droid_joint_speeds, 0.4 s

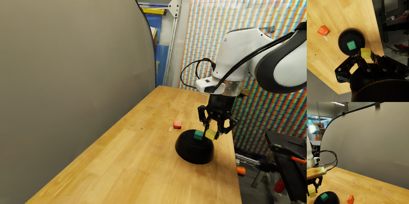R joints -16 14 13 -148 -11 162 -64, 445 -5 132, 1 0 -100, -94 33 -1, 34. Camera 459 462 463, 40 -80 -45, -89 -46 3

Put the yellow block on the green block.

[-0.06, 0.18, -0.04, 0.24, -0.04, -0.07, -0.07, 1.00]
